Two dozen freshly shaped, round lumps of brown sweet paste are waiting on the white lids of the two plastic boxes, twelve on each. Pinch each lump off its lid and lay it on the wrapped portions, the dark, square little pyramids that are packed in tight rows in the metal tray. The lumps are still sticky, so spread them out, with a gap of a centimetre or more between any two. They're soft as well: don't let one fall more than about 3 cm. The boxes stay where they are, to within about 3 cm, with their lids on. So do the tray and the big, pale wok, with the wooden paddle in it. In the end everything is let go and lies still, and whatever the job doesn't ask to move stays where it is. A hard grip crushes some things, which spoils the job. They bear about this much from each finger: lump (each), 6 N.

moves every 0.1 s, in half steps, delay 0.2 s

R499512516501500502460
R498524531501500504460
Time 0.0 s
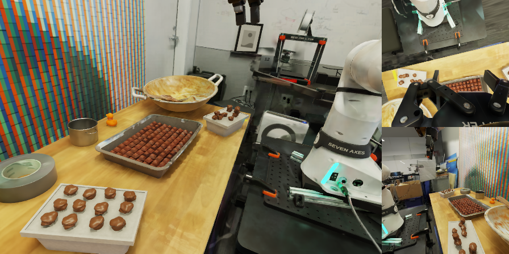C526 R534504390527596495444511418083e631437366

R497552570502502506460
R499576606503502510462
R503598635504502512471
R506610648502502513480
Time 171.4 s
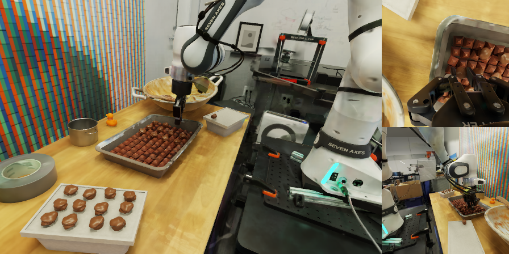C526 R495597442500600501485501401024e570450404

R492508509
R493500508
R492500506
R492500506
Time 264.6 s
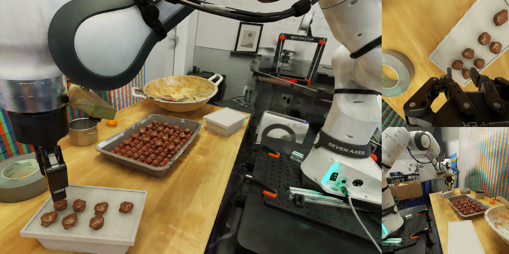C526 R443584326500600500566500425038e544473371

R504498502
R504498502
R504498502
R504498502
R504498502
R504498502
R504498502
R504498502
R504498502
R504498502
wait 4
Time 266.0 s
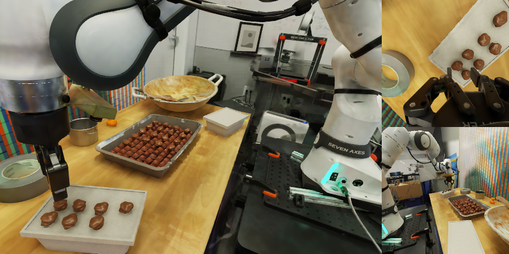C526 R443584326500600501567500425038e544472371

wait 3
R492512499
R486524495
R486538495
R488552494
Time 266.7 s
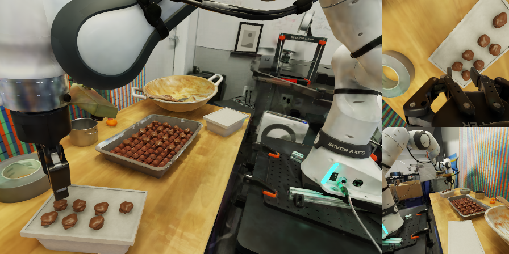C526 R444584326500600501567500425038e544472371

R487556492
R486556491
R484544492
R483534490
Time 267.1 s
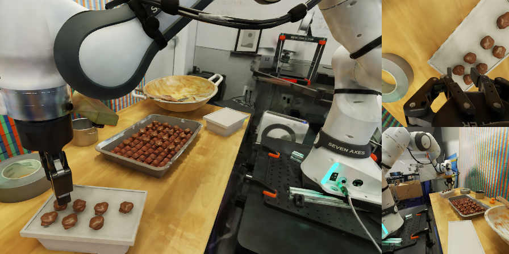C526 R444589327501600500566499425038e543474371

R487522492
R494516495
R494514495501498504485
R494512495501498504485
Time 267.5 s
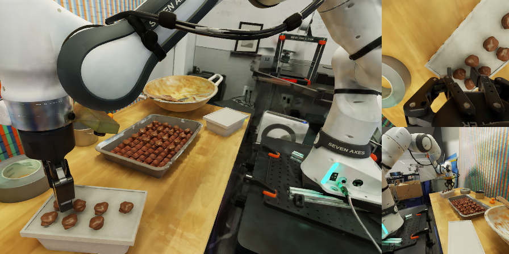C526 R444592327502600500566499425038e542475371

R493510498502498503488
R493508498
R493508498
R493508498
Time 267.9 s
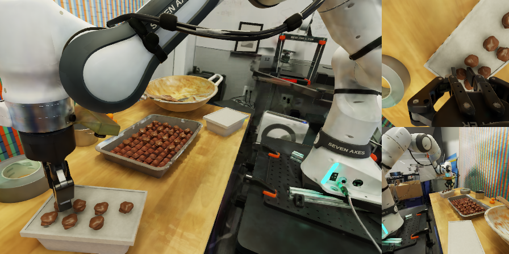C526 R444593326501600499566499425023e542475371

R493508498
R493508498
R493508498
R493508498
R494506499
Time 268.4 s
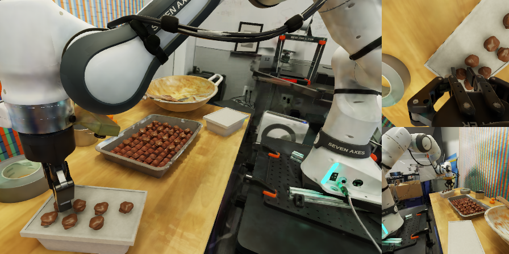C526 R444593326500600500567500426023e542475371

R500498500
R507488502
R507476502
R507464502
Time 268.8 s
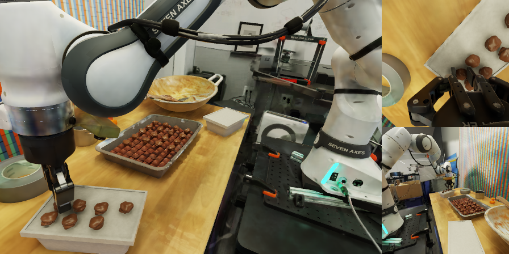C526 R444594326500600501567501426023e542476370

R501460502
R497458500
R500464500
R504470499
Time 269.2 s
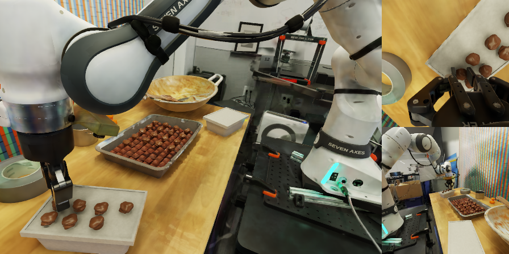C526 R443592326499600501567501426023e542475370

R507476500
R510478500
R510478500
R510478500
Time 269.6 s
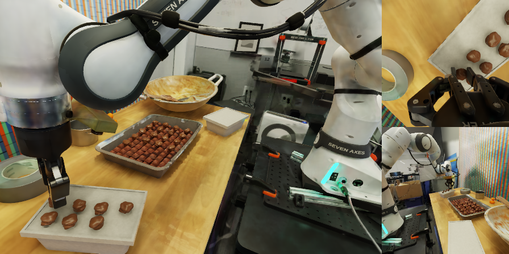C526 R442590326498600500567502426023e543475370

R510480500
R510484500
R507492500
R506498501
R503504500
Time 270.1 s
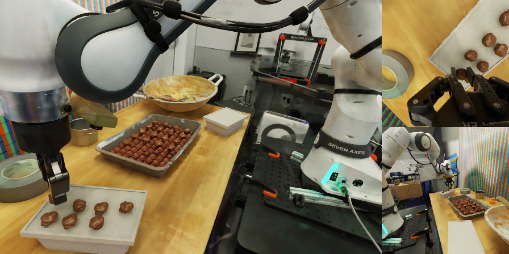C526 R443588326499600501567502426023e543474370

R503504500
R502504499
R502504499
R502504499
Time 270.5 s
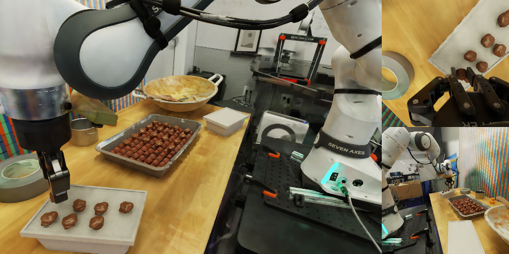C526 R443587326500600501566501425023e543473371

R502504499
R502504499
R500504500
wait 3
R505492514
R513480528
R522480573
R532478613
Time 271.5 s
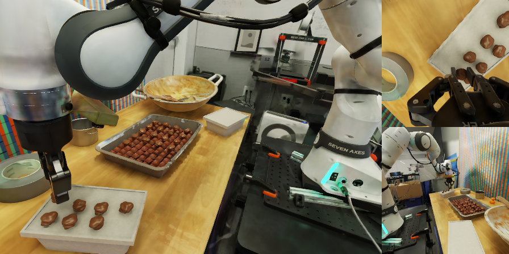C526 R444588327500600501566500425023e544473372

R544480652
R554484672
R564484679
R570484677
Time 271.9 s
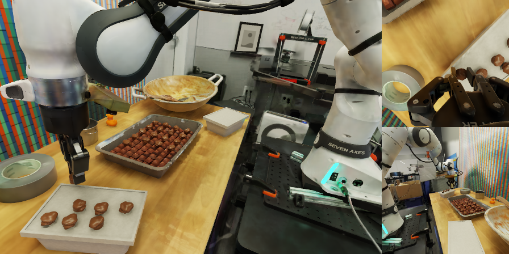C526 R446587343501600500566499425023e546468378

R572484673
R571484672
R568492669
R564502667
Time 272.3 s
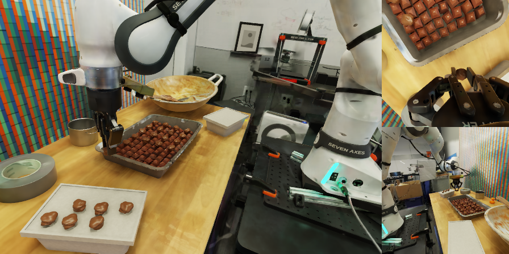C526 R454587371502600500566499425023e553460389

R550530640
R533558615
R517572567
R503580530
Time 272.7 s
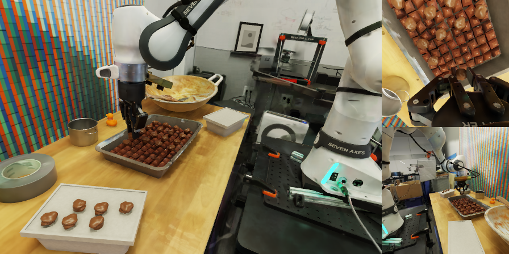C526 R463590396502600500566499425023e559457397

R498568507
R497552500504496505500
R494530502504496505500
R491512504505496504500
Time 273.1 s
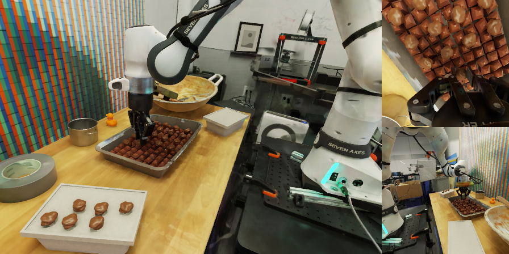C526 R467600402502600498566497425023e557460401

R489502508506498505500
R489500508506498505500
R489500508506498505500
R489500508506498505500
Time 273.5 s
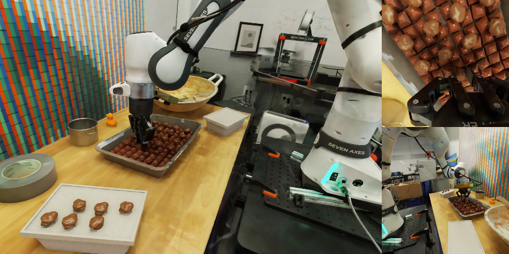C526 R467603401502600497566497425023e556461401

R492500506505498504500
R495500504
hold
hold
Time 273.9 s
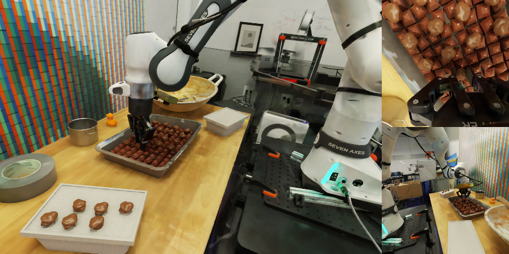C526 R466603402500600499567499426023e555461401

hold
hold
hold
hold
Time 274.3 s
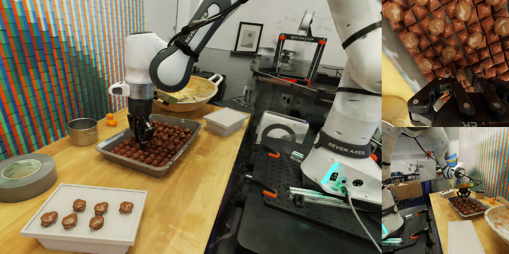C526 R466603402500600500567500426023e555461401

hold
R500500500500500500512
R500500500500500500512
R500500500500500500511
hold
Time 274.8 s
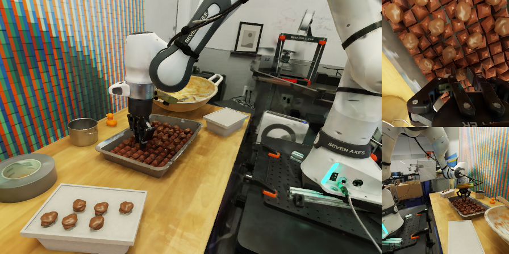C526 R466603402500600500567500426029e555461401

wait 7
R504480499
R510462497
R513422480500508500500
R517384462499518498500
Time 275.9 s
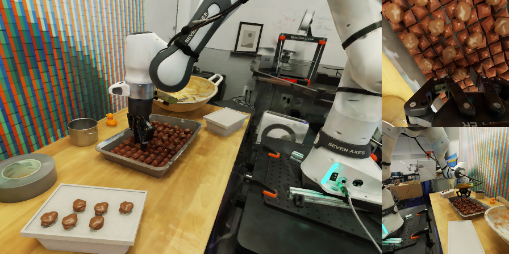C526 R465602402500600500567500426036e556461400

R523384410498536497500
R529396368496550495500
R538434334498560494500
R545466317498566494500
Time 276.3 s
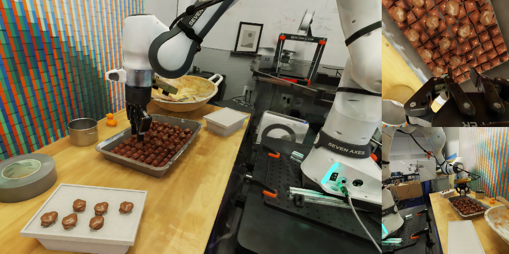C526 R464590397497600501558502419036e560455396

R548486314498570494500
R548494320496572495500
R543494331496574495500
R538492337498576497500
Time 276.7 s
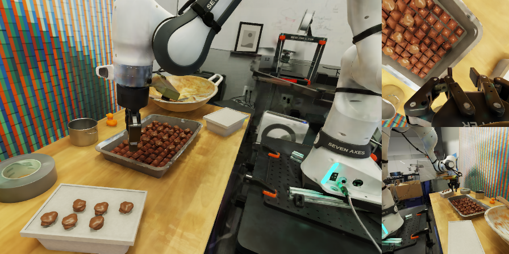C526 R468585369498600501530502405036e563451385

R532490352498574497500
R528490364498572497500
R520490390498558497500
R514490412498546497500
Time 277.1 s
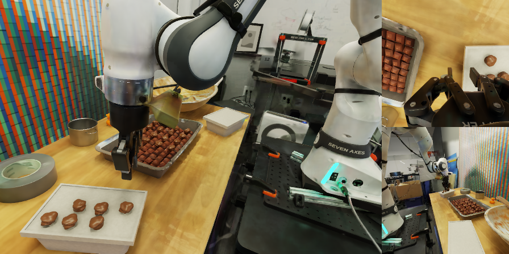C526 R473585343498600501493501400036e563450376

R507492442499530496500
R504494462498518494500
R500496480498510494500
R500498490500506493500
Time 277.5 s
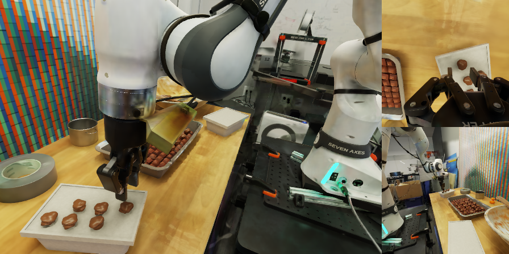C526 R475584329497600501472500404036e564450370

R501500494500504493500
R502500496500504493500
R504500495498502491500
R504500495498502491500
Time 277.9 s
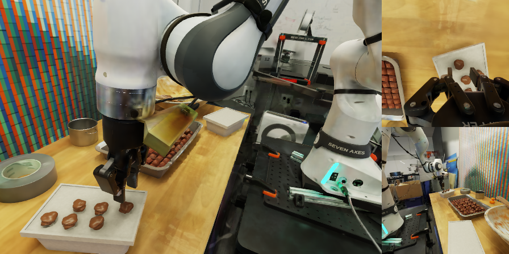C526 R475584328497600501470500405036e564450369

R502500493500500493500
R500502493
R499504496
R499504498
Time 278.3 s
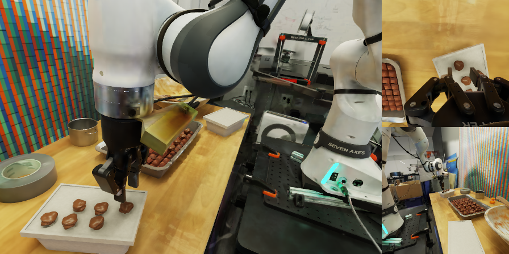C526 R476583327499600501468501405036e564451369

hold
hold
hold
hold
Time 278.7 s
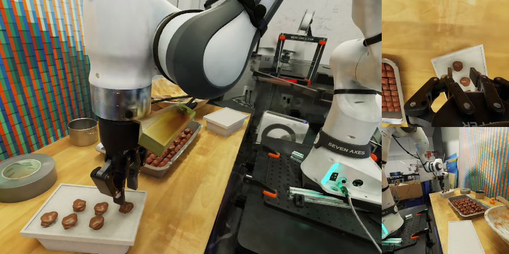C526 R475584327500600501469501405036e563451369

hold
R496510498
R490520497
R490534497
R490546497
R490548497
